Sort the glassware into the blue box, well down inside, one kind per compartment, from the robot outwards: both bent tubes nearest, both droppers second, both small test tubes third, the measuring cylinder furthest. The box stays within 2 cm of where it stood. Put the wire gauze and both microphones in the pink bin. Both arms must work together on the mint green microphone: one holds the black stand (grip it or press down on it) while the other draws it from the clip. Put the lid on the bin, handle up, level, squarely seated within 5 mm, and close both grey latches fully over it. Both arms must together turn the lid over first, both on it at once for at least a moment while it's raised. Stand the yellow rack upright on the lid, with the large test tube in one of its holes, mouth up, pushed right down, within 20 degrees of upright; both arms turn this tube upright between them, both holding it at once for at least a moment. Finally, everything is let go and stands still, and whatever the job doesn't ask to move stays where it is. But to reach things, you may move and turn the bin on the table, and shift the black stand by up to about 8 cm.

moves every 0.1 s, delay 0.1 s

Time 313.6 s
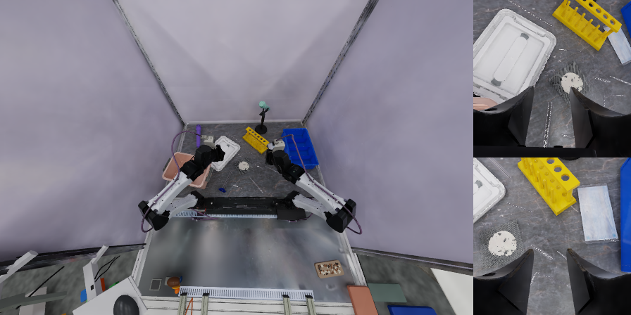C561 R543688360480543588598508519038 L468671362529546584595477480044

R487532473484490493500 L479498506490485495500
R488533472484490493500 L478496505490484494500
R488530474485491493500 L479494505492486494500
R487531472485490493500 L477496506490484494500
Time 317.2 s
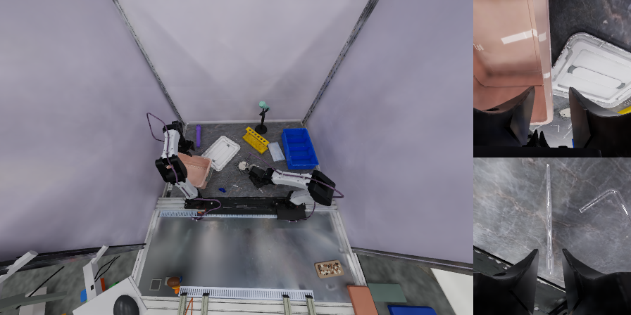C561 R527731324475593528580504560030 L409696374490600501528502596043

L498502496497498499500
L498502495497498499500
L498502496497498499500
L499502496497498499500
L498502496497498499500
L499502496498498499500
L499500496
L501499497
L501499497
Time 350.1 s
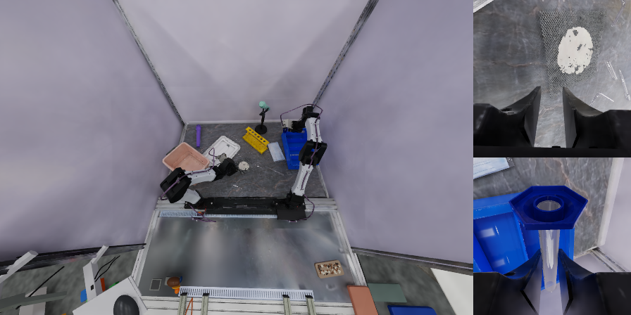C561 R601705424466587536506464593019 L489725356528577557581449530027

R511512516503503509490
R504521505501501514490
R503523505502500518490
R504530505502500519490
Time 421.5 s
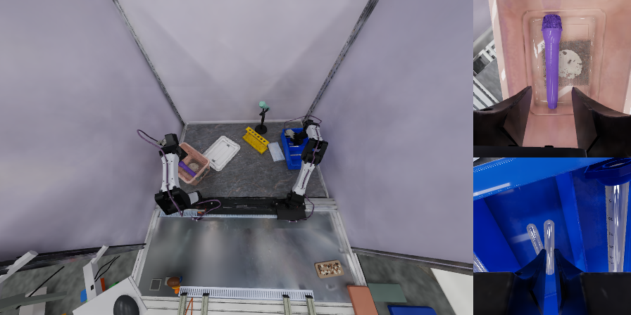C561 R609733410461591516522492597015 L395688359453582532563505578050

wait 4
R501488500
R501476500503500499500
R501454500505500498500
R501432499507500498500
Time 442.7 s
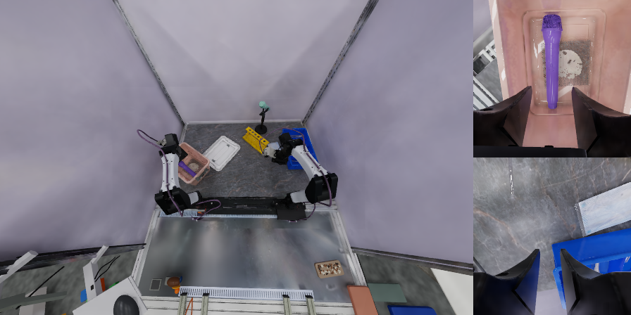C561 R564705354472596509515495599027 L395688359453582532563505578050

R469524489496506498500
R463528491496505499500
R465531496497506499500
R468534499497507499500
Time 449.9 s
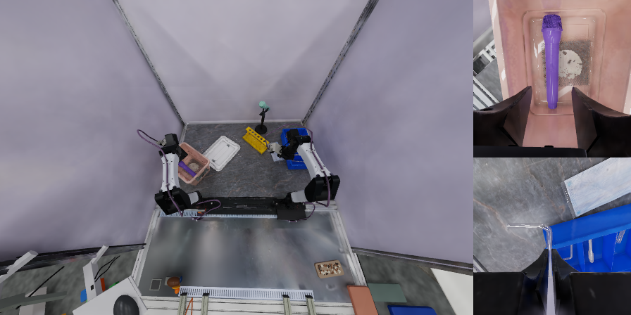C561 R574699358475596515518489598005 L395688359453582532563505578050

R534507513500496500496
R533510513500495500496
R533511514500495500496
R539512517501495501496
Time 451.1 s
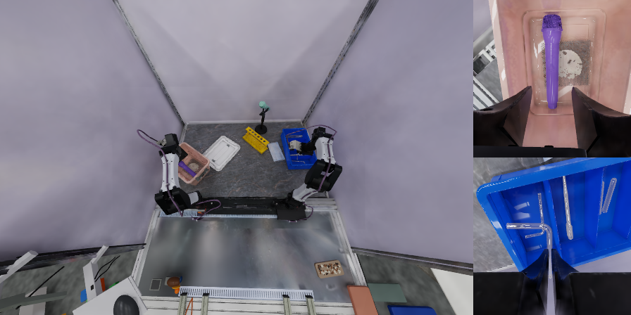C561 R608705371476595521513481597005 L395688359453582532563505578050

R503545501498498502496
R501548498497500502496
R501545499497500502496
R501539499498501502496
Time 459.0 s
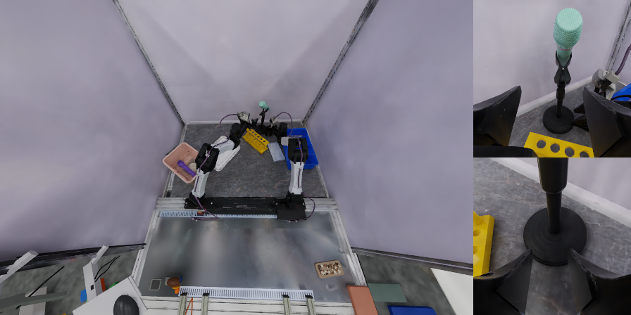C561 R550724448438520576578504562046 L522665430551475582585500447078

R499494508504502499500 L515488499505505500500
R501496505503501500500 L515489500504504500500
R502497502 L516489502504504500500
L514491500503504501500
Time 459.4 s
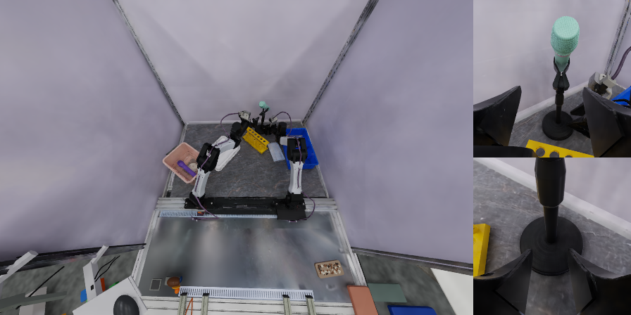C561 R550722451440516578579501561046 L524663431552472581584500446078

L513494498502504501500
R501502499 L511496496502504502500
R501502499 L511495496502503501500
R501502499 L511495496502503501500
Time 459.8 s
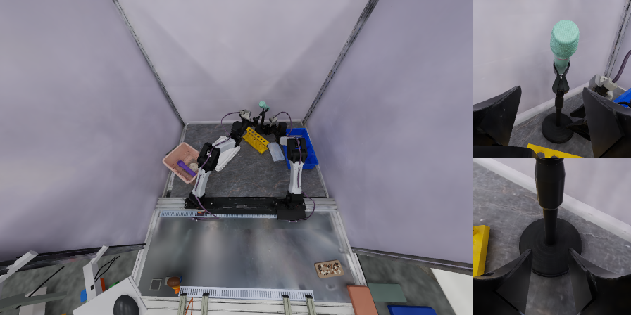C561 R550722451440516578579501561046 L525662432552472581584501446078

R501502499 L510494496502503501500
R501502499 L509495496502503501500
R501502499 L506498497
R502502500 L503500499
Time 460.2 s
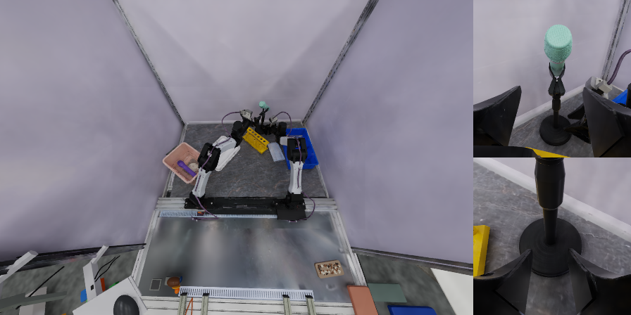C561 R550722451440516578579501561046 L527661431554471579583502444078

R501502500
R501502500
hold
hold
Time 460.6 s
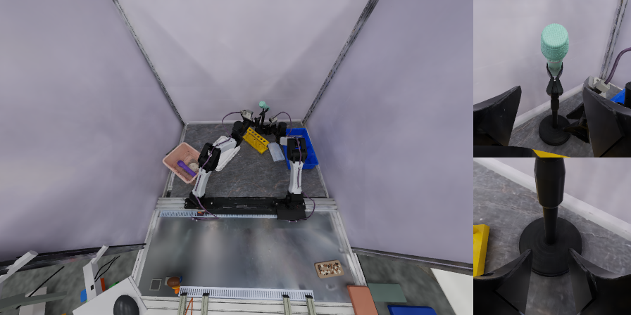C561 R550722451440516578579501561046 L528661431555471578582503443078

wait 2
R494501509
R489502518
R484504526
R479509525
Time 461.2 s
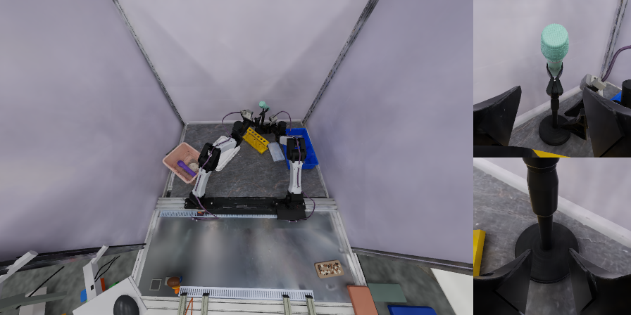C561 R549721455440514579579500561046 L528661431555471578582503443078

R478511518496500500500
R480511512496500500500
R488509505496500499500
R494505502497500499500
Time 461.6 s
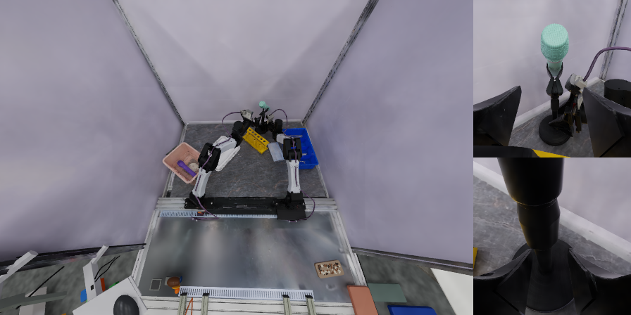C561 R544723461440514578579500561046 L528661431555471578582503443078

R496503499497500499460
R496502499498500499460
R496501499499500500466
R498501500499500499485
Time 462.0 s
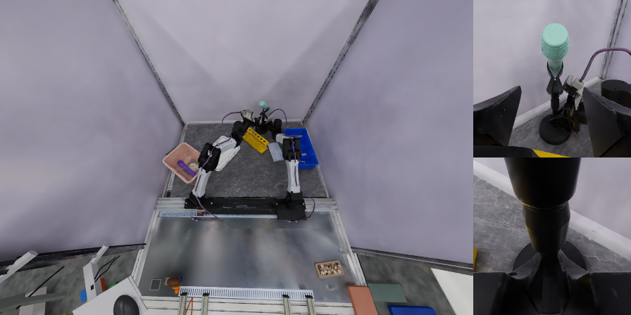C561 R543724462440515578579501561016 L528661431555471578582503443078

R497500499499500499484
R498500500499500499484
R498501499
R498500499
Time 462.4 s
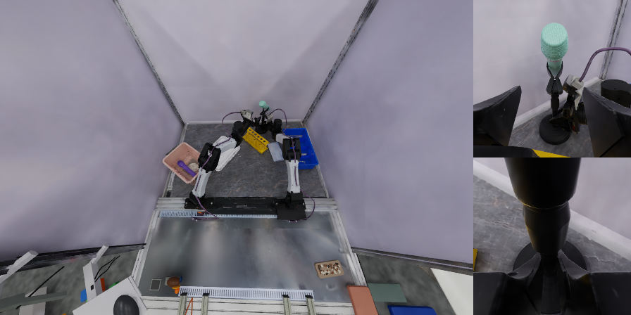C561 R543724462440516578579501561016 L528661431555471578582503443078

R494501494
R491501489
R488501484
R485501479
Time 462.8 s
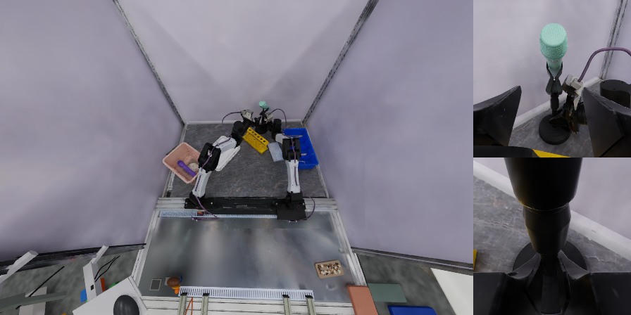C561 R543724462441516579580501559016 L528661431555471578582503443078

R484501479 L505496504
R484502480499497500490 L511492509501499499500
R487501485499497501490 L515491514
R490501487499497501490 L517498517
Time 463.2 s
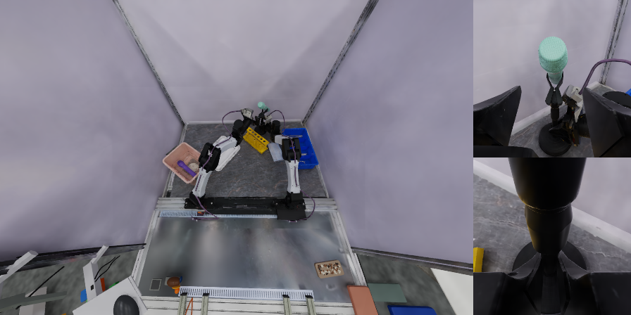C561 R541724459443516580581500558016 L529657432554468578582502443078

R492501488499497501490 L518506519496499502500
R492501489499497500490 L517510521495499503500
R492501489499497500490 L516510521495498503500
R492501489498496500490 L516510521495499504500
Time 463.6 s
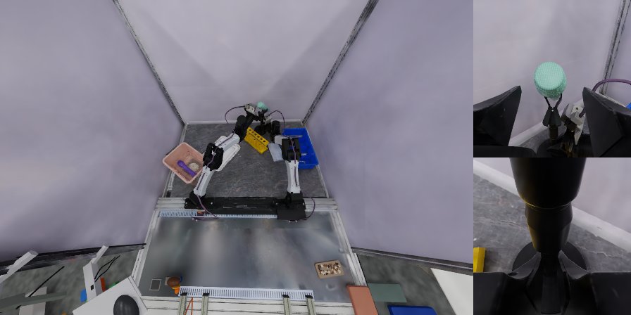C561 R541724458443515581582500558016 L534652438554465577582502444078

R492501490498497500490 L514512517495499504500
R494501493498497500490 L512514514495499504500
R496501495499497500490 L508518509494499504500
R497501497 L506518505495499504500
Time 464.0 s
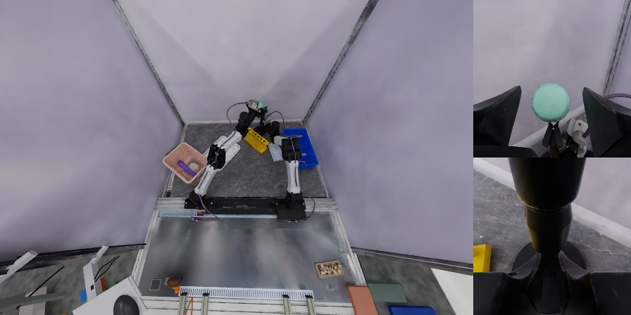C561 R540724457442516580581500559016 L537651443553465577583502444078

R498501497 L504517503496500504500
R498501498 L503514502497500503500
R499501498 L503511501498500502460
L502511501498500502460
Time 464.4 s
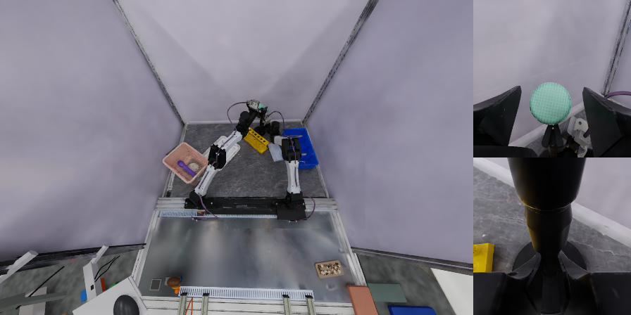C561 R539724456441516579580500560016 L538652443554468578583502444072

L502510501498500502460
L502509501498500502460
L502509501498500502460
L502509501498500502460
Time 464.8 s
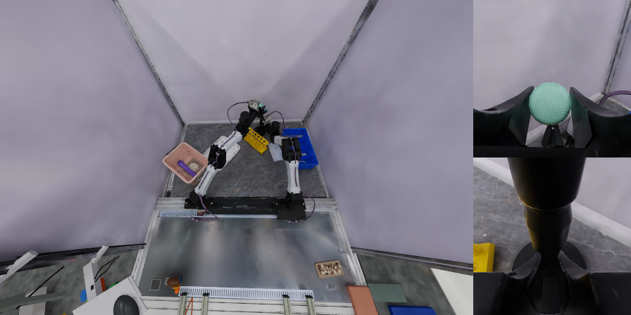C561 R539724456440516579580500560016 L538653443554468578583502444045

L502509501
L502509501
L501508501
L501508501
L499504497
L496499493
L493495490
L490489487
L489481485
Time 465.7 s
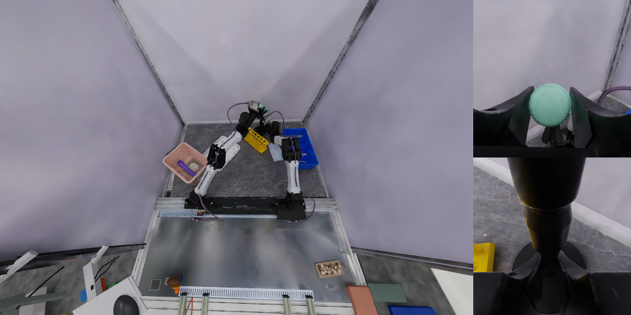C561 R539724456440516578579500561016 L538654442554470579583503444045

L488475483
R502501502 L487468481
R503500503 L486461480503500497490
R504501503500503500490 L484452477504500496490
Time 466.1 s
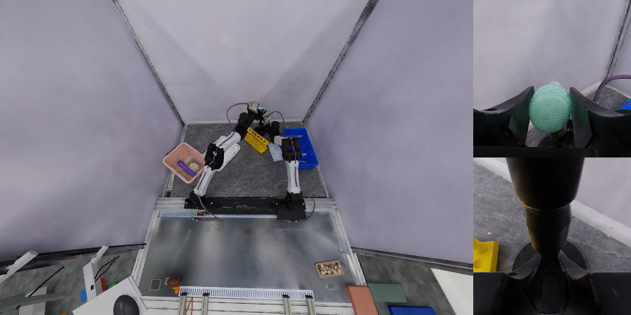C561 R538724455438516577578500563016 L536657440555476580583504445045

R505500504500504500490 L482444475505500495490
R506500504500504500490 L479435470506501494490
R507500504500504501490 L482433473508501493490
R509501505499505501490 L486433477509502491490
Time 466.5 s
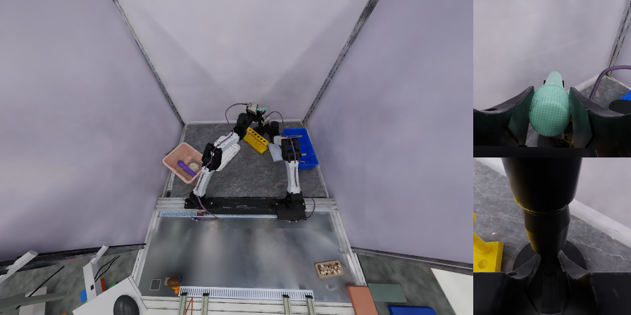C561 R536724454436516576576500564016 L533658437554482582584504446045

R509501504499504501490 L485426475511502490490
R510501505499505501490 L487426476511502490490
R509501504499505501490 L487426476511502490490
R509501504499504501490 L488426479512502489490
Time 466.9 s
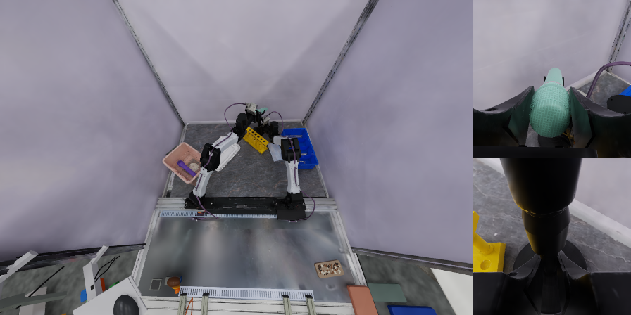C561 R535724454436516575576500565016 L532658436554485583584505446045

R509501504499504501490 L489427480513502489490
R508501504499504501490 L489427480513502489490
R508501504499504501490 L489427480513502489490
R507501503 L490429481513502489490
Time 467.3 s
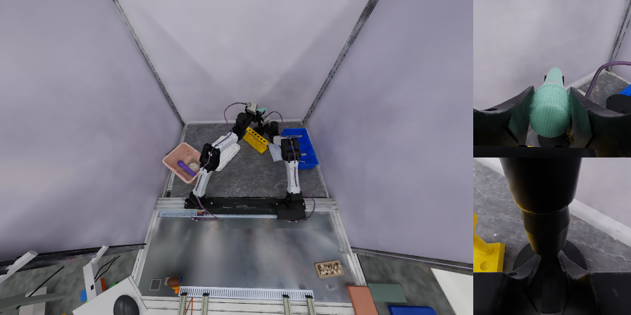C561 R535724454437516576577501563016 L531657435554485583584505446045

R506500503 L488428480512502489490
R504500501 L486429479512501489490
L486438480511501491490
R496500498501496499490 L488460485507500494490
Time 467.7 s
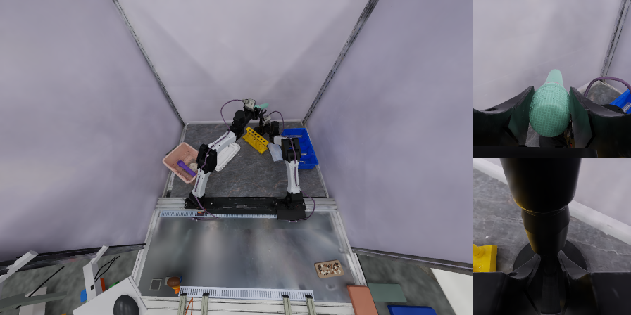C561 R539724456442517580581502558016 L528642430554476580583503445045

R490500496502495499490 L494491494
R486500496502494499490 L499516502497500502490
R486500496501494499490 L503526506495500503490
R488500496501495499490 L502523505495500503490
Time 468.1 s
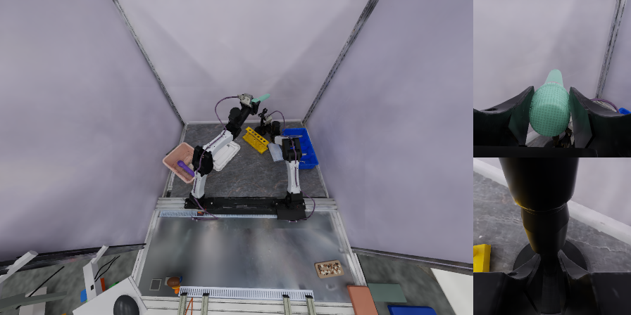C561 R541724456443517581582502557016 L525629425553467578583503445045

R491500497501495499490 L500515503497500502490
R492500497501496499490 L498511501497500502490
R492500497501496499490 L498510501497500502490
R492500498501496499490 L499510502497499502490
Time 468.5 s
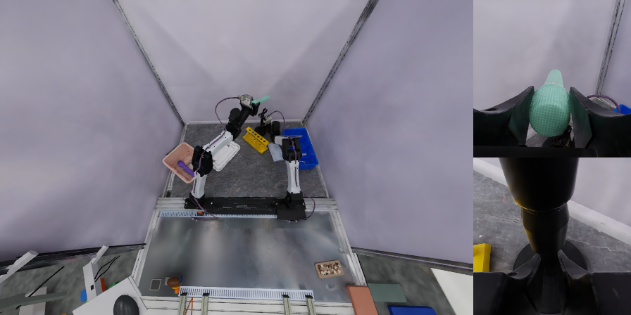C561 R541724456443517580582502558016 L525630425553468578583503444045

R493500498501497499490 L500513504497499502490
R494500498 L502518506496499502490
R495500499 L502521507496499503490
R496500500 L502521507496499503490
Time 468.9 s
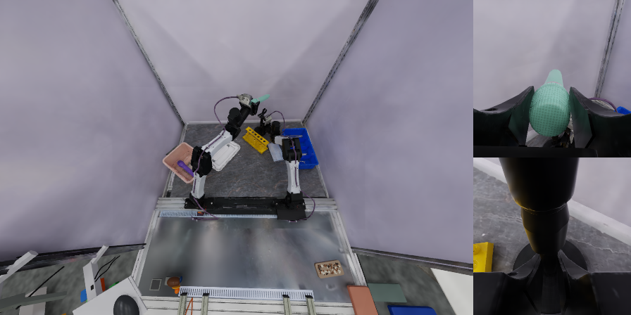C561 R540724456441517579580502560016 L524628423553467578583502444045

R497500500 L502519507496499503490
R497500500 L502516507497499502490
R497500500 L501513506497499502490
R497499500 L501512506
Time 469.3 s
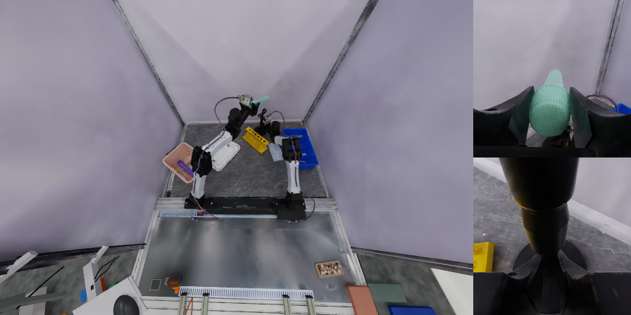C561 R539724456441517579580501560016 L524630424554468578583503444045

R499500501 L501511505
L502509504
R503500501 L502508504
R503500501 L502507504
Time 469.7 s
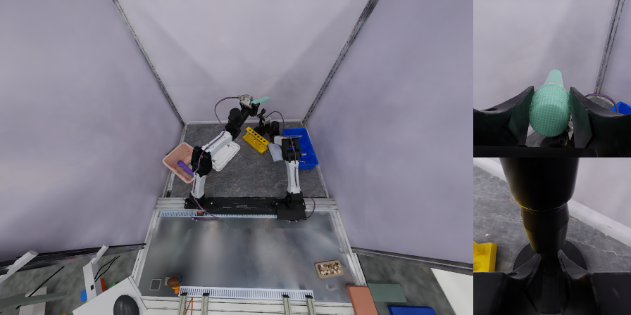C561 R538724455440516578579500561016 L525631424554470579583503444045

R503500501 L502506503
R503500501 L501502501
R503500501 L500497500
R503500501 L498494499
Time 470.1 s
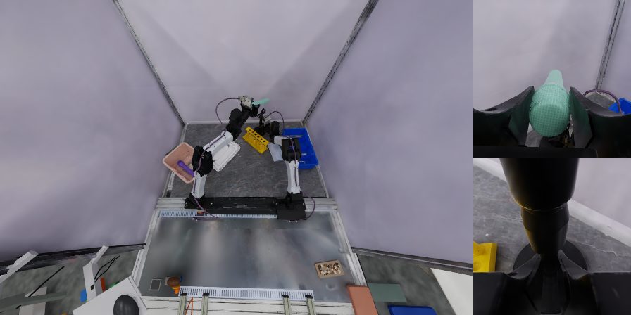C561 R538724455440516578579500561016 L525634425554472579583503444045

R503500501 L499494499
R502500501 L499494499
R502500501 L499494499
R502500501 L499494499
R502500501 L499495499
R502500501 L499494499
R502500501 L499494499
R502500501500501501520 L487496494498498498490
R502500501500500501520 L476498489494495497490
R505496496500500501519 L464500482490493496490
R508491491 L455495475488491494490
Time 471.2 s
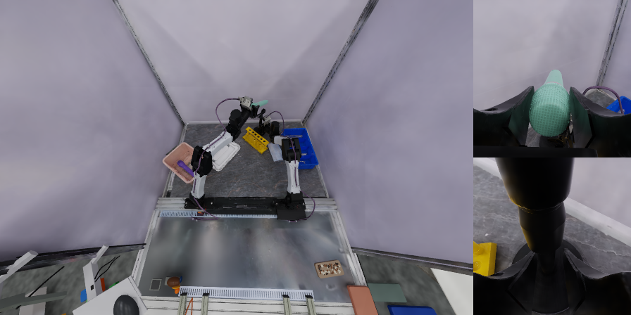C561 R538725455440517578580501561034 L524637425553475581584501446045

R511486486 L448488473488490493490
R509484487 L458487480491492494490
R507467488504500501486 L457495483490491495490
R507457489505500501486 L458508485487491496490
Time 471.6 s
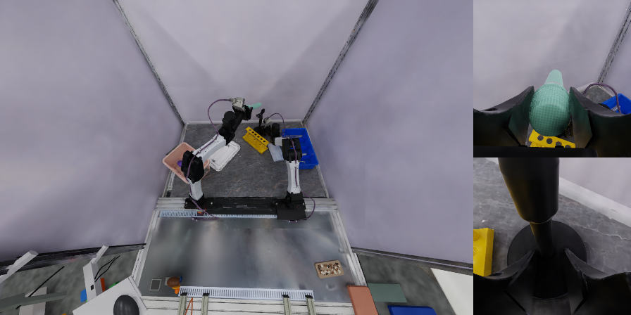C561 R540729452441521578580503560034 L512632417545479587588492453045

R508455487505501501490 L454520482482490497490
R508456491506501502500 L461516485485492497490
R506457492506501502500 L459510483486492496490
R506461492505503502500 L458510481486492496490
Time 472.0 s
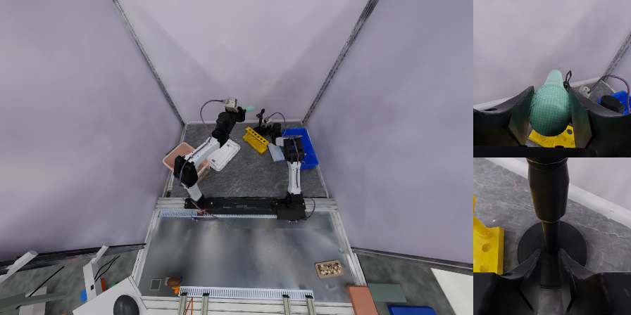C561 R541724449441521578580503560022 L501633414537489592591484462045

R506461491504504502500 L453516478483491496490
R506462493505504502500 L461515482485492497490
R506459495505505503500 L461515481485491497490
R506460494504506504500 L461518481484491497490
